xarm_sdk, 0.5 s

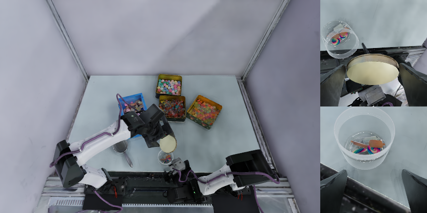R 93 -31 35, 86 38 -34, 43 -90 9, 84. L 178 11 188, 26 -42 -87, 33 -81 49, 83. Camera -159 30 951, 56 0 -83, 0 -100 0
right.set_servo_cartesian([92.5, -31.4, 34.9, 166.0, -69.2, 38.7])
right.set_gripper_position(846)
left.set_servo_cartesian([178.1, 10.9, 188.4, 150.7, -4.2, 24.4])
left.set_gripper_position(834)

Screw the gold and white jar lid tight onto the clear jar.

right.set_servo_cartesian([103.1, -6.3, 35.3, 177.0, -79.2, 18.9])
right.set_gripper_position(847)
left.set_servo_cartesian([175.8, 28.8, 170.1, 175.1, -4.4, 41.0])
left.set_gripper_position(643)
